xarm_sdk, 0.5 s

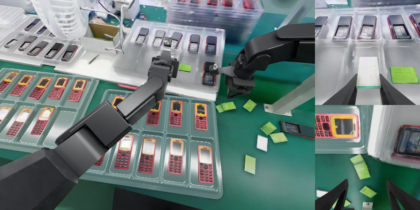R 532 -246 103, 1 2 -100, 99 -13 0, 62. L 680 -21 101, 86 -21 -47, -24 -97 0, 34. Base. Camera 217 26 529, 50 0 -86, 0 -100 0
right.set_servo_cartesian([531.5, -245.9, 103.1, 179.8, -1.3, 82.4])
right.set_gripper_position(524)
left.set_servo_cartesian([680.0, -21.2, 100.6, 179.5, -62.1, -13.4])
left.set_gripper_position(287)
base.move(0.0, 0.0, 0.0)

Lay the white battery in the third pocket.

right.set_servo_cartesian([515.0, -274.0, 37.7, 179.5, -1.0, 100.0])
left.set_servo_cartesian([697.0, -7.4, 76.3, 182.7, -61.8, -15.3])
left.set_gripper_position(0)
